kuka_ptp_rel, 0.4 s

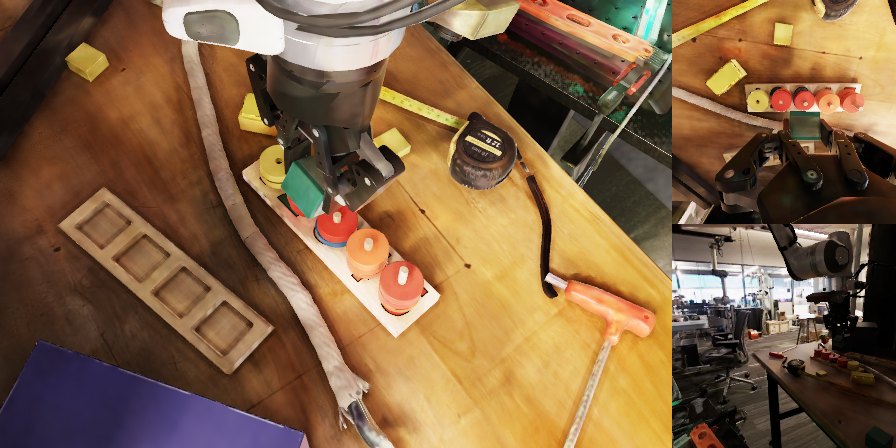R joints 2 13 0 -120 -2 137 11, 594 21 100, 6 -2 -100, 13 99 -1, 37. Camera 780 204 537, -34 -30 -89, -67 75 1

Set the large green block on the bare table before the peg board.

PTP_REL {A1 0.95, A2 2.27, A3 1.41, A4 2.06, A5 1.25, A6 -8.53, A7 1.82}
GRIP(0.0)
